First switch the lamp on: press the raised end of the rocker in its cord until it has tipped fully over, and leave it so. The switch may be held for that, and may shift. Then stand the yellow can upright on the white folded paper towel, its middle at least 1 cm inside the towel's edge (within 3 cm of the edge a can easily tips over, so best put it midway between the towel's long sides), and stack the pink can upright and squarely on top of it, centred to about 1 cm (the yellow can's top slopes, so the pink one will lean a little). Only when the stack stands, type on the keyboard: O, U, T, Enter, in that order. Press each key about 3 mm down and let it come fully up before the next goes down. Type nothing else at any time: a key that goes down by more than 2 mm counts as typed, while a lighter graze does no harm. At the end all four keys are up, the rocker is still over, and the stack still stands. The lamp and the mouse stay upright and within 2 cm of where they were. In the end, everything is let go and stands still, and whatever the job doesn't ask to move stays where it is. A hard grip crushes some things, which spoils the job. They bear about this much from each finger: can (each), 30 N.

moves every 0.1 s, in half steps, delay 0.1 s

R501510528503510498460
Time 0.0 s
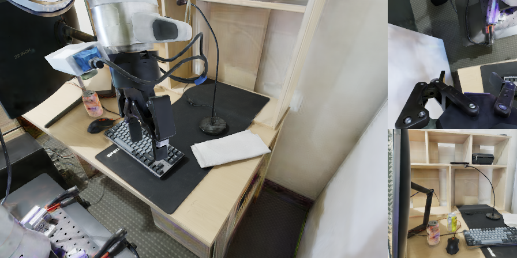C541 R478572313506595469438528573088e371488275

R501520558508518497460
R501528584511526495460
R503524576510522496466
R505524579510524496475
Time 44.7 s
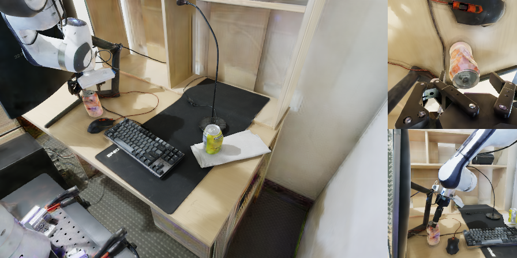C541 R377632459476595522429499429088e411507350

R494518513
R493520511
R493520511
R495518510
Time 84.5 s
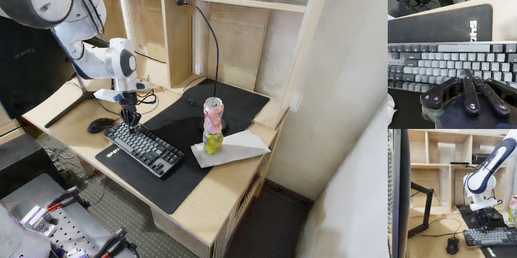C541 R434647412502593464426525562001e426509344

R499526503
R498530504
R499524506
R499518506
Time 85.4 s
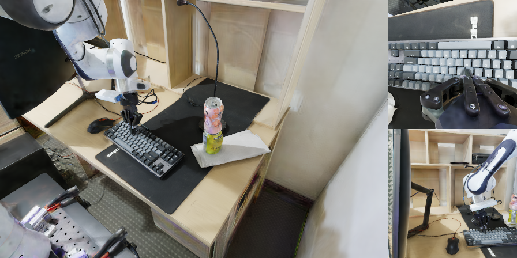C541 R437647413503594465426526562001e426508343

R548478418
R552484410
R543488419501498506500
R545488417503496505500
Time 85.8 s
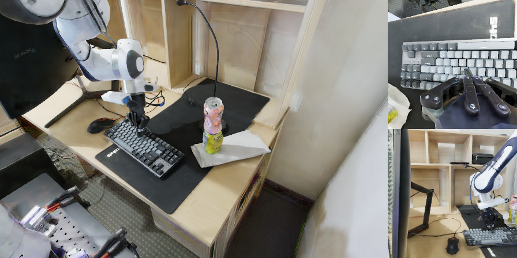C541 R447646402502593463427527563001e427505338

R545488417505496504500
R540488425504496502500
R536488430
R532490438504496502500
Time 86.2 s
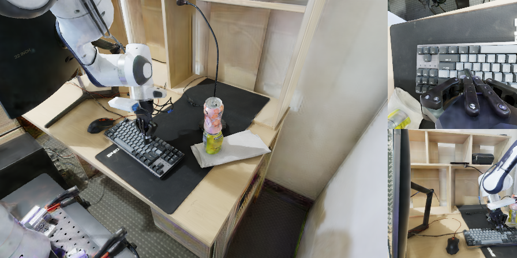C541 R454646393502593463427526563001e428503334

R525490446504496502500
R521490451504494502500
R517490459504494502500
R513490464503494501500
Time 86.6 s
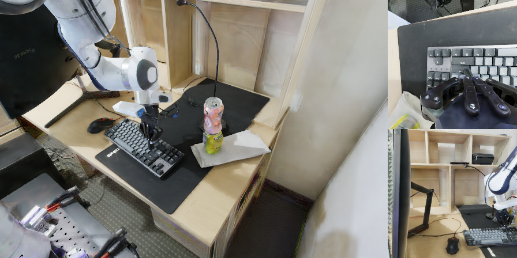C541 R458647389501593463427526563001e428502331

R510490468503494501500
R506496475504494500500
R502502480504494500500
R498506482503496501500
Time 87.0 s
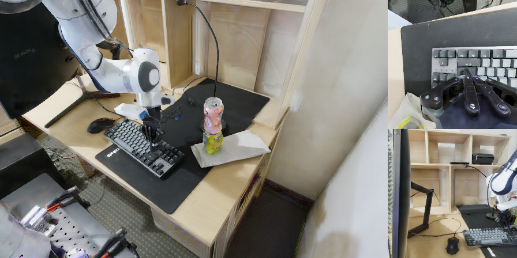C541 R460647387501593463427526563001e429501331

R497504483
R496502486
R495500489
R496500490
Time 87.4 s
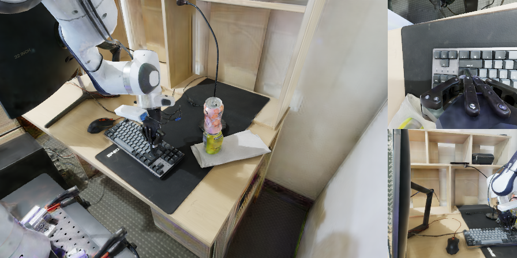C541 R460648386501593463426526563001e429501331

R496498490
R499496491
R503492493
R502492496
